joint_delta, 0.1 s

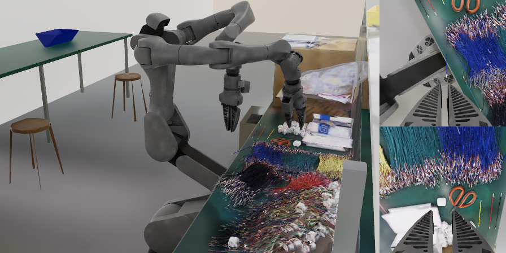R joints 9 -9 -95 -63 -128 57 -47, 337 109 108, 8 36 -93, -98 22 0, 44. L joints -30 11 104 -116 120 -64 45, 81 -59 122, -1 0 -100, 88 -47 -1, 14. Base. Camera 534 -1839 797, -32 88 -34, 94 34 0

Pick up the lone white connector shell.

R499503500505500498500492 L500507508498503505500501 B500500500
